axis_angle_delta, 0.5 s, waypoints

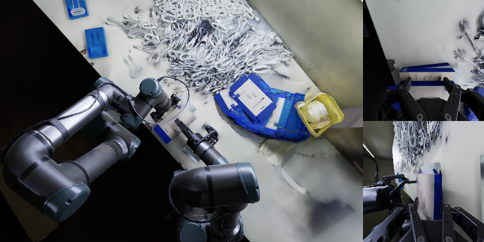R 265 67 60, 0 82 -58, -1 -58 -82, 55. L 264 142 49, 0 -26 -97, 100 0 0, 88. Camera 241 30 1283, 3 3 -100, 74 -67 0

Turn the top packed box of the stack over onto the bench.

right position: 0.0 0.4 4.1; rotation: 0.74 -0.66 -0.10 0.3; gripper: 0.0
left position: -0.1 1.4 2.5; rotation: -0.24 -0.58 0.78 0.1
